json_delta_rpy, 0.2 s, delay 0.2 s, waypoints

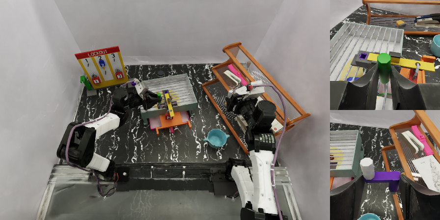R 269 -286 303, 97 18 -16, 18 -98 -1, 57. L 332 54 210, 40 -92 -3, -91 -40 3, 18. Camera -192 2 962, 51 2 -86, 1 -100 -2

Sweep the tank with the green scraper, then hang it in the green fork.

{"right": {"position": {"x": -0.5, "y": 0.4, "z": -0.2}, "rotation": {"roll": 0.0, "pitch": -0.4, "yaw": -0.1}, "grip": 0.18}, "left": {"position": {"x": 5.1, "y": -5.0, "z": 10.4}, "rotation": {"roll": 0.0, "pitch": -1.9, "yaw": 1.1}, "grip": 0.00}}
